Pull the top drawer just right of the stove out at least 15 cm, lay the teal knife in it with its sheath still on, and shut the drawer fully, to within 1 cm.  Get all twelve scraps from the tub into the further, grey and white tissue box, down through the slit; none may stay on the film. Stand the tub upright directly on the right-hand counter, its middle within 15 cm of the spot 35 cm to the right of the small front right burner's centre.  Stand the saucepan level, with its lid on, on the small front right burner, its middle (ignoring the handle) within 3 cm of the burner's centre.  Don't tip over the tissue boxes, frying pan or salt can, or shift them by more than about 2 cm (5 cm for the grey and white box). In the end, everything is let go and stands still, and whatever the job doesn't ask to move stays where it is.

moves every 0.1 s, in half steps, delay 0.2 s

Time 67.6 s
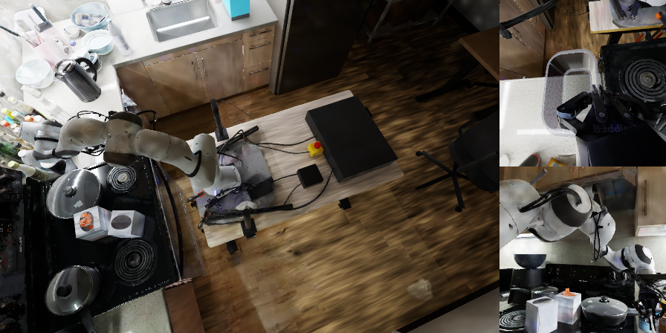C567 R299792406548584524532509406008e379701364

R470546528510494499493
R472544522510494499493
R472534518509494501493
R469532518508494503493
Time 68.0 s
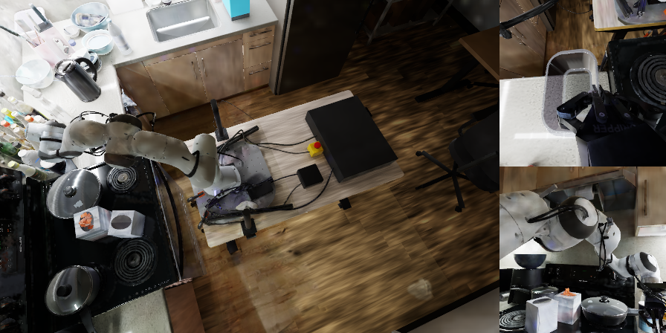C567 R298800410551583525532509406008e375708366

R469530518508494505493
R470530517508496505493
R471530515508496505493
R473530513507496504493
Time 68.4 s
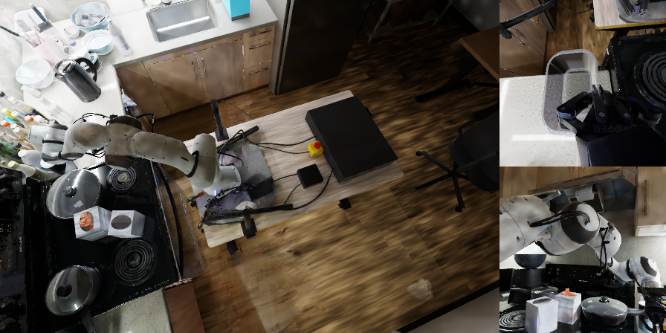C567 R298804411551582526532509406008e374710366

R473530513507496504493
R474530512507496504493
R472526511507496504493
R472520511507496504493
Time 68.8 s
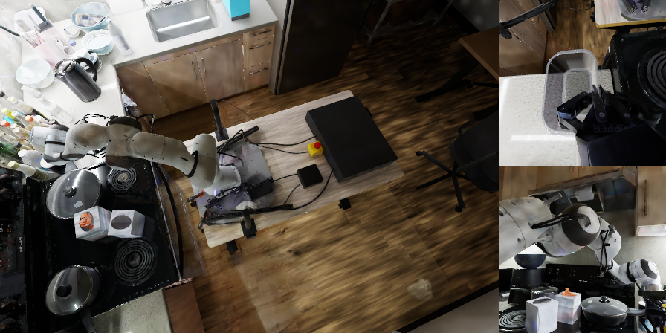C567 R298807411551582526533509406008e373712366

R472514511508496505493
R470512509508498505493
R472510511508498505493
R477510509507498504493
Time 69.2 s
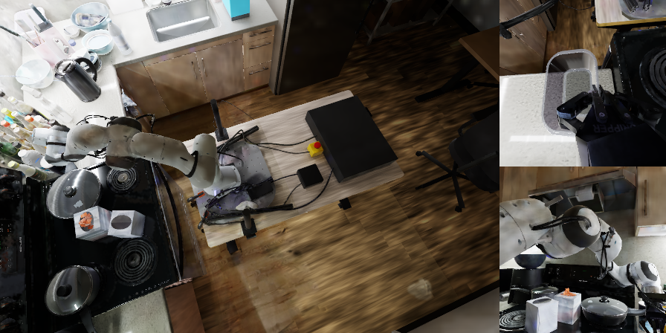C567 R298808411551582526533509406008e373713366

R483508508505498503493
R491506504
R494502501
hold
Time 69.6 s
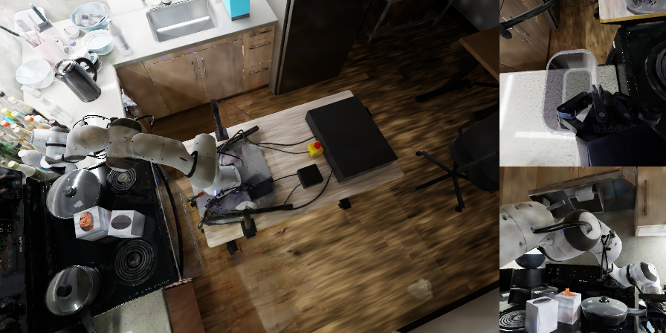C567 R295809412549582529534513407008e372715366

hold
hold
R504500498
R504500498
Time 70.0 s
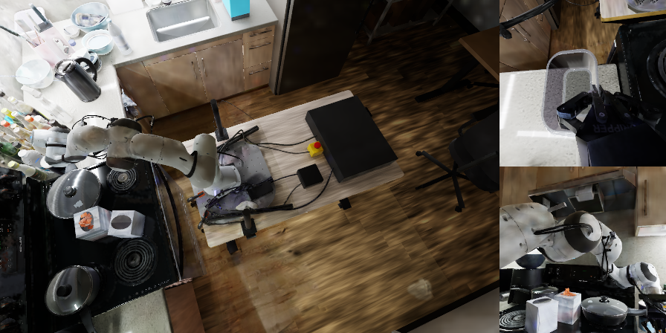C567 R294810413549582530534513407008e372715366

R504500498
R504500498
R504500498
R504500498
R504500498
R504500498
R504500498
R504500498
R504500498
R504500498
R504500498
R504500498
R504500498498500499523
R504500498498500499523
R504500498498500499521
R502496501500500500512
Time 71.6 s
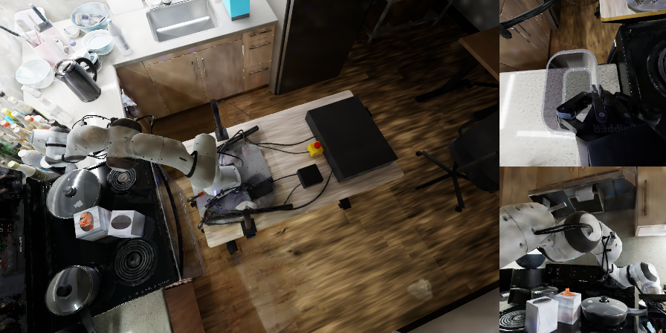C567 R294810412549582530534513407013e372715366

R501494503
R499494502
R499494502
R501496503
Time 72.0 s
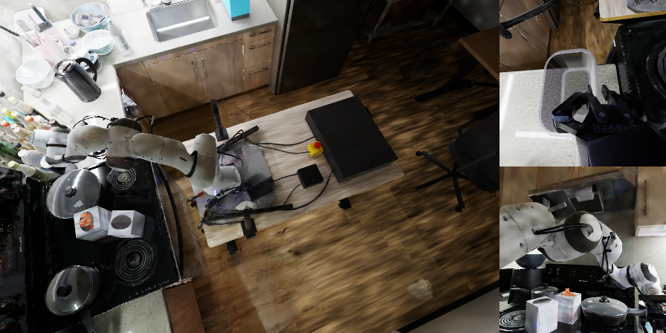C567 R294810412549582529534513407030e372715367

R502496501
hold
hold
hold
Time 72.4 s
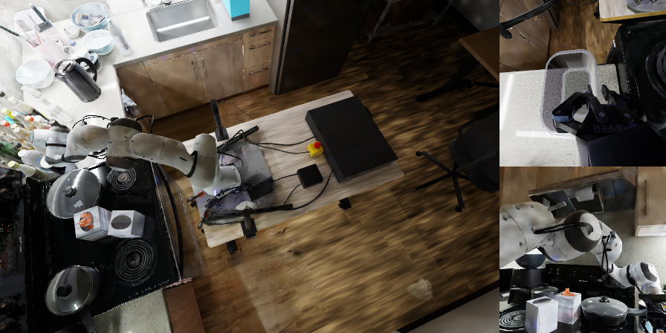C567 R294810412549582529534513407030e372715367

R490464494
R481424485
R483398456495490504500
R485386426490480508500
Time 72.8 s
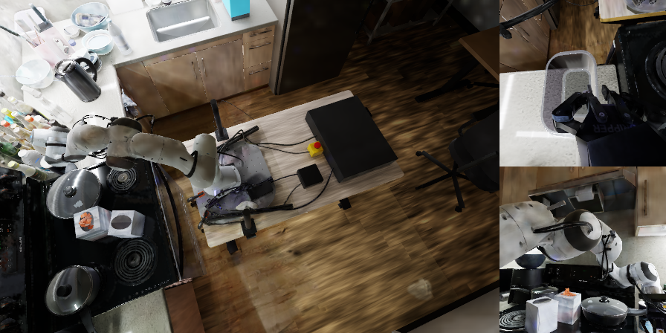C567 R294808412549582529534513407030e373714366

R499402409486474510500
R514424400485472509500
R524444404485472509500
R525468431487478506500
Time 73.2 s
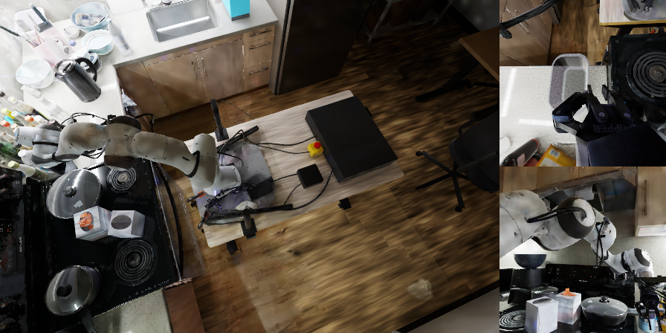C567 R291793403543586529541510409030e376705363

R525470435487478509500
R522470436486476510500
R519462426485472512500
R517466437489478510500
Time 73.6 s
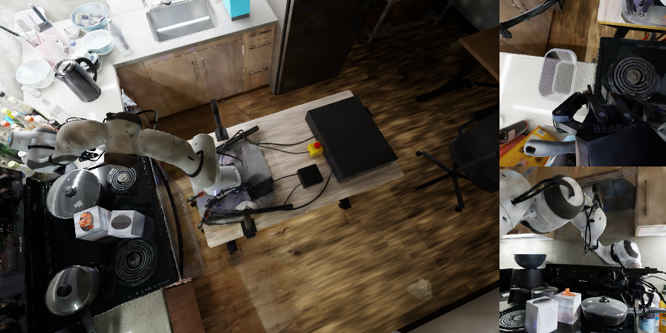C567 R293786391536589527551506414030e384693359

R517462433489478510500
R516460430488476511500
R514458423485472512500
R511464438488478511500
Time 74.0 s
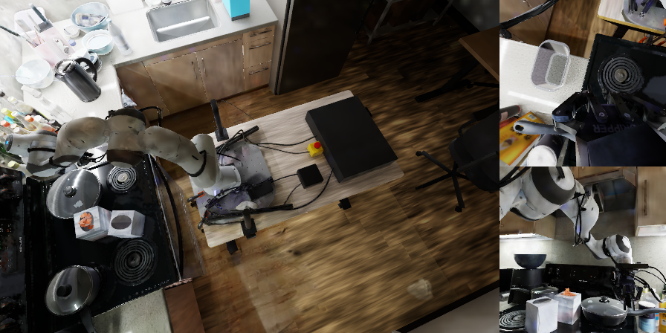C567 R295782381530592525559503419030e391685358

R512464434488478511500
R510464428485476512500
R511462417482474513500
R508468432485480512500
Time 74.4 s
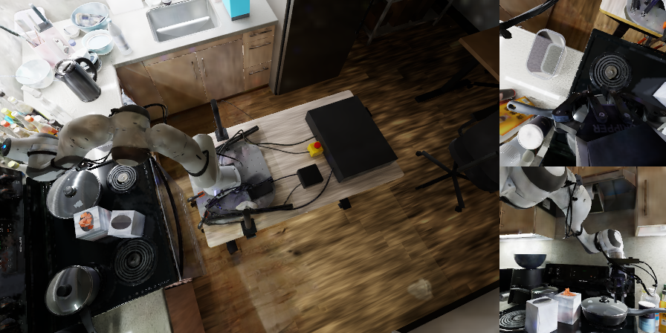C567 R297775370522595522569501427030e399678356

R510468428485480512500
R509470423484478511500
R510470414482474513500
R505474429485478512500
